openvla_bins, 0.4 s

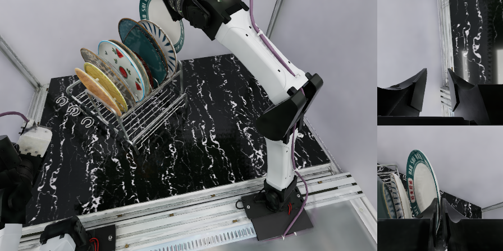R -43 -347 585, -37 -64 68, 83 -55 -7, 5. L -461 116 549, -57 -20 80, 74 31 60, 36. Camera 716, 0 -57 -82

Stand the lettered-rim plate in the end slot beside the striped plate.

127 133 132 128 129 128 0 128 128 128 128 128 128 104
